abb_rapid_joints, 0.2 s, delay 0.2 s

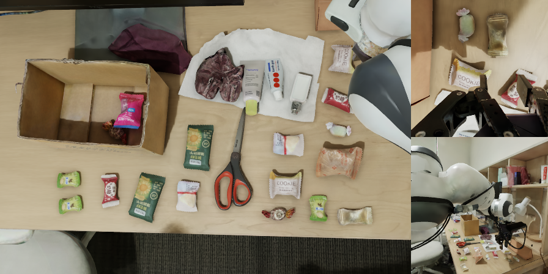R joints -52 68 67 -85 -65 110 -64, 703 -73 73, 1 -1 -100, -100 1 -1, 41. Camera 469 132 868, 19 12 -97, -14 -98 -15
MoveAbsJ [-51.8,68.1,66.7,-85.0,-65.0,110.2,-63.7], vmax, fine, tool0;
g_MoveTo 41.2;

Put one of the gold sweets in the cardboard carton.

MoveAbsJ [-52.8,69.6,66.4,-82.2,-64.9,109.0,-70.8], vmax, fine, tool0;
g_MoveTo 41.9;
